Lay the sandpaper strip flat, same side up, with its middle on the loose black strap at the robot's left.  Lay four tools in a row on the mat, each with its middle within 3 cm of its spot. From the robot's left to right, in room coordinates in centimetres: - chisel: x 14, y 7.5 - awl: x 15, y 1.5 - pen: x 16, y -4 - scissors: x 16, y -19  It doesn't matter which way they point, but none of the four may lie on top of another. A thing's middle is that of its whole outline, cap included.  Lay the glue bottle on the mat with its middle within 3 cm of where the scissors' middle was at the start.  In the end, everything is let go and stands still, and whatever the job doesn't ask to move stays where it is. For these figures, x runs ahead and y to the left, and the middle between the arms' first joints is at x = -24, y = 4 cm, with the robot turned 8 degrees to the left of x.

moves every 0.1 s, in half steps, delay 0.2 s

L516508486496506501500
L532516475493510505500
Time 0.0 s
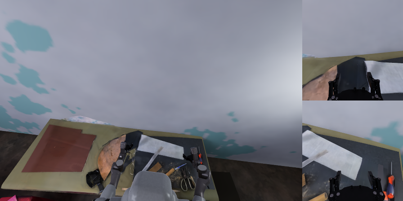C545 R590813380481561577598502522070e572770253 L448814410517529594598501482071e427771269

L552526456489516506500
L564534445485520508500
L578540432482524509500
L590544421480528511500
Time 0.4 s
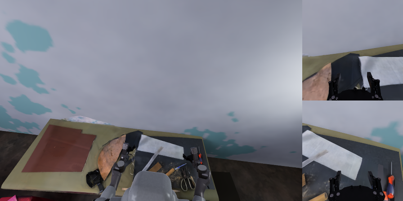C545 R590813380481561577598502522070e572770253 L457818403525537590596503472071e426770267

L597548416478532513500
L599548417478532513500
L599546415478532511500
L601546413478532511500
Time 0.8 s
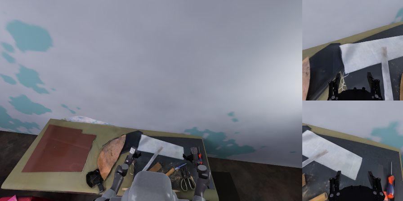C545 R590813380481561577598502522070e572770253 L473826389537550578589505454071e424770263

L597546416480530513500
L598542423480530511500
L587528441485526508500
L573524451487522508500
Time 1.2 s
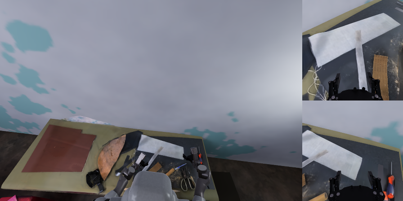C545 R590813380481561577598502522070e572770253 L496838369548567556574503433071e424770264

L557520463489518506500
L547514471493514505500
L524506488497508504500
L510498500
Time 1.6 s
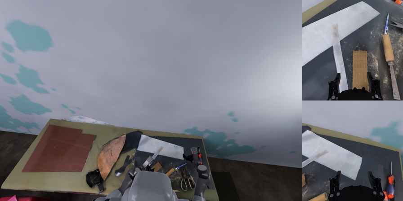C545 R590813380481561577598502522070e572770253 L507843360551574544565500424071e427771267

L501496506
L499498506
L499498504
L499498504
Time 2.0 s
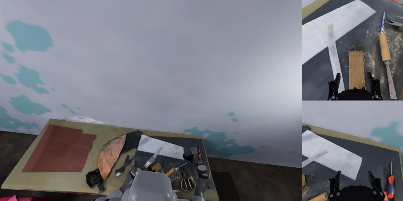C545 R590813380481561577598502522070e572770253 L509842359552574542564500423071e428771269

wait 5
L511510506
L522520512
L539532521
L550542526
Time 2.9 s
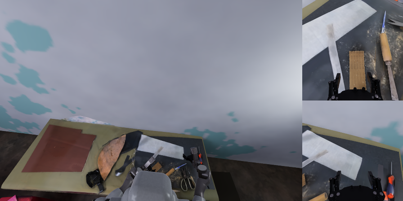C545 R590813380481561577598502522070e572770253 L511845361552574542563500423071e430771271

L556548529500502500500
L556548529
L544544527
L539542521
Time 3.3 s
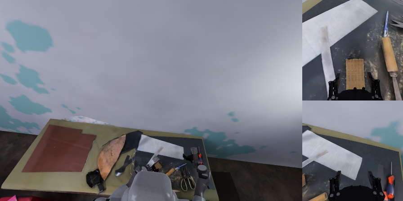C545 R590813380481561577598502522070e572770253 L521854366552574542563500422071e440771278

L524534514e527488543
L513526508e515490535
L503518507
L504510501
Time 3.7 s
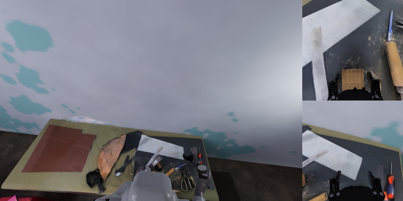C545 R590813380481561577598502522070e572770253 L526861369552574542563500422071e448770285

L504502501500500498479
L502500500500500498479
L502500500500500500487
L502500500500500500490
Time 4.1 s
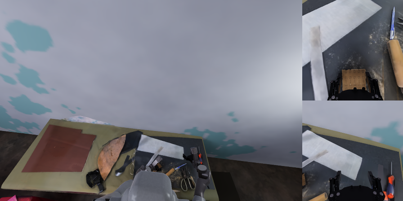C545 R590813380481561577598502522070e572770253 L526863369552574542562500422061e449769288

L502500500500500500490
L502498500500500500491
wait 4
L500484500
L500468500e472502499
L488456496e454502495
L476448496
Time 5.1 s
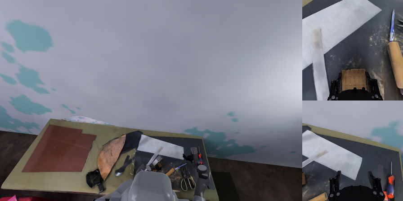C545 R590813380481561577598502522070e572770253 L527858370553574542563500422060e446769288

L476452500
L476468496
L483488493
L491502491
